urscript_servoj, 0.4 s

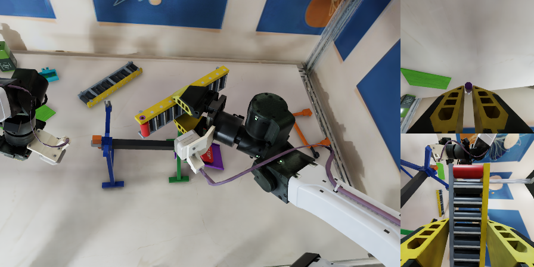R joints 30 74 46 24 -28 -90, 327 -32 278, 53 84 -9, 7 6 100, 54. L joints -4 104 75 -59 -21 100, 344 346 72, 6 36 -93, -97 22 2, 10. Camera -1 -2 699, 53 -14 -84, -8 -99 12
servoj([0.5233, 1.2961, 0.7982, 0.4105, -0.4859, -1.5762]) # right
rq_move(107) # right
servoj([-0.0661, 1.8188, 1.3159, -1.0249, -0.3729, 1.7538]) # left
rq_move(228) # left

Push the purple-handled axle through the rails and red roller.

rq_move(140) # right
servoj([-0.1272, 1.6939, 1.5430, -1.3422, -0.0931, 1.4379]) # left
rq_move(255) # left
